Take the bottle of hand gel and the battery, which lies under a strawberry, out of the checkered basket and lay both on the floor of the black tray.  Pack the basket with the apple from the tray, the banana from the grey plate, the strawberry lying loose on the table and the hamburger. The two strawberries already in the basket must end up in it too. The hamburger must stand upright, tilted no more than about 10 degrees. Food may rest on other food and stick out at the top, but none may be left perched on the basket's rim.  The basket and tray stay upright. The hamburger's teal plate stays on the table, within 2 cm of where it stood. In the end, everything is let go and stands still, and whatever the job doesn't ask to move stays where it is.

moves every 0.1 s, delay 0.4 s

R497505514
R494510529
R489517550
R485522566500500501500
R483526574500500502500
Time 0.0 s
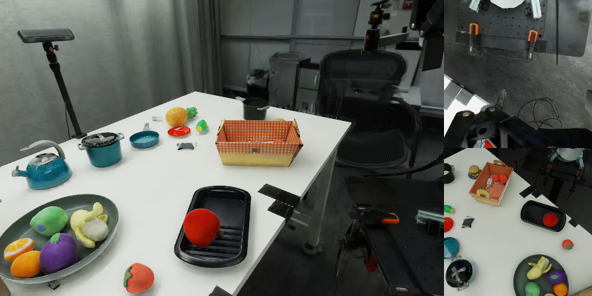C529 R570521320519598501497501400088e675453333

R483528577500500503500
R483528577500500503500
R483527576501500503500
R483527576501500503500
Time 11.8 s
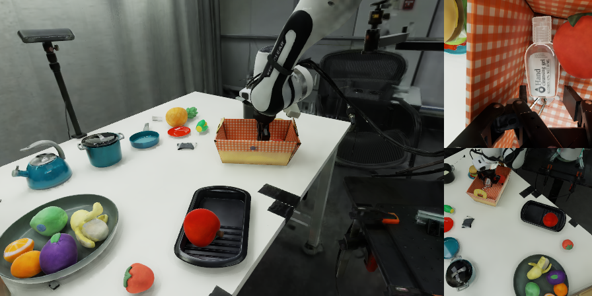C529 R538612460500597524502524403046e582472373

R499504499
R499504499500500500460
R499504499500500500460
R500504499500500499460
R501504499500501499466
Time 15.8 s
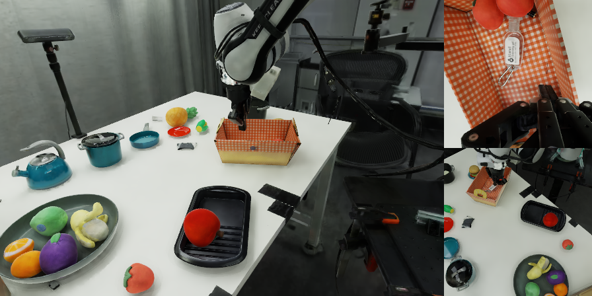C529 R519585435513597522452526416002e583460350

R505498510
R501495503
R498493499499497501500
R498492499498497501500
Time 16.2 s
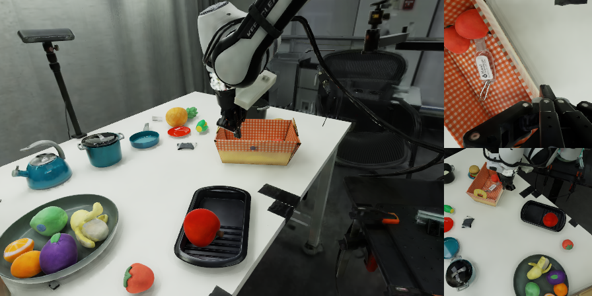C529 R516586425517596521439527426000e582460345

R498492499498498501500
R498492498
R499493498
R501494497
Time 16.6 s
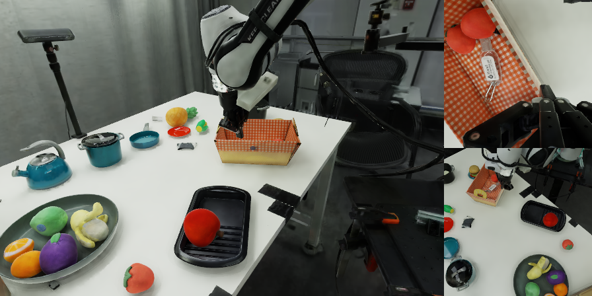C529 R517587427517596522439527426000e582461346

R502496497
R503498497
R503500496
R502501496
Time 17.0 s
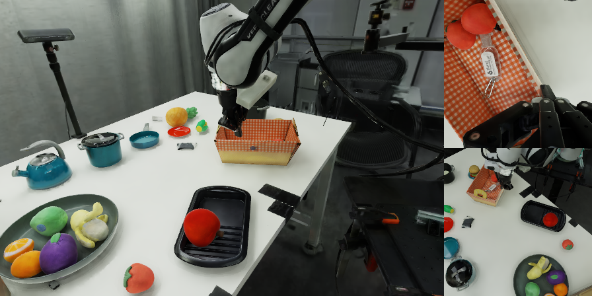C529 R516586427516596522440527425000e582460346

R501502496
R501502497
R500502497
R500501498
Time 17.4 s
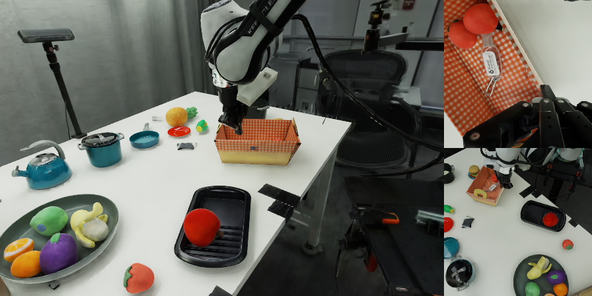C529 R517584427516596521440526424000e583460346

hold
hold
hold
hold
